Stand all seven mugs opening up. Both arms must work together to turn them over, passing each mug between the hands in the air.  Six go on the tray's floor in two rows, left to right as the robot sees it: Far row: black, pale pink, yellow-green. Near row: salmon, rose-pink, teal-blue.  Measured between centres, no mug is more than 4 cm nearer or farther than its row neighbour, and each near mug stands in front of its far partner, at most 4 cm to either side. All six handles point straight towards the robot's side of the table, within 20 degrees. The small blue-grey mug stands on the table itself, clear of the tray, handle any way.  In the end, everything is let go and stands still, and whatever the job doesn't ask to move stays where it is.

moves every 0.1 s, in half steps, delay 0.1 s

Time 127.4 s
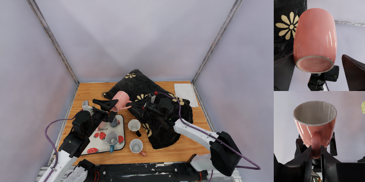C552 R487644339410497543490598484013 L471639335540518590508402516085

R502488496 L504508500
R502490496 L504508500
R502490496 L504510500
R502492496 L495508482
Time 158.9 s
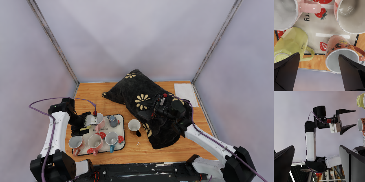C552 R501643333409501542493598483080 L421685319528596504508502400071

L540488542507524524500
L534488544507522522500
L541488550507526522500
L543488552509526523500
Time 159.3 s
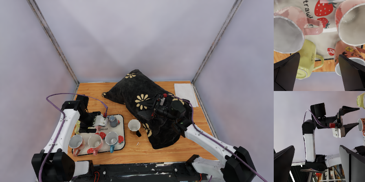C552 R501643333409501542493598483080 L429686323522597500492502400071

L535486548509522521500
L545488551511526521500
L545486553511526523500
L537484550511522521500
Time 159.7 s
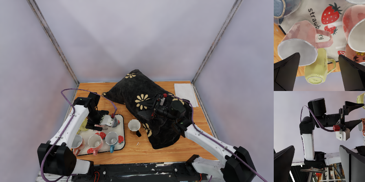C552 R501643333409501542493598483080 L438687328516599497475501403071

L545486553511526519500
L539486548511524519500
L539486550511524519500
L528484540511518515500
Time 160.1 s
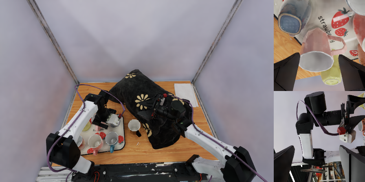C552 R501643333409501542493598482080 L447688333510599495461500408071

L520484535511516515500
L514480533511516513500
L520480533511518513500
L520482529509516513500
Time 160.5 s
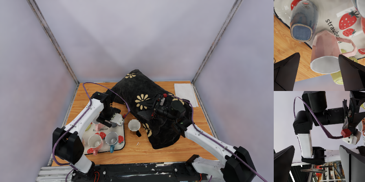C552 R501643333409501542493598482080 L451689337507600496454500411071

L513484525509514513500
L511482523509512511500
L509482523509510511500
L511480523509510511500
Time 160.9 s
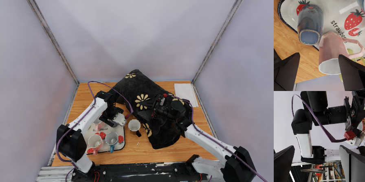C552 R501643333409501542493598482080 L454689338505600496449499414071

L509482523507510510500
L503482518507508510500
L497480514508506508500
L495480510508504508500
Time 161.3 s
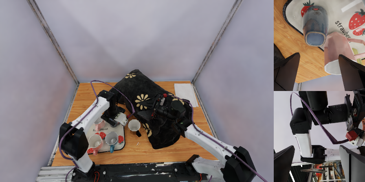C552 R501643333409501542493598482080 L456689340503600496447499415071

L495480510508504508500
L496480508508502508500
L496480508508502508500
L496482508506502506500
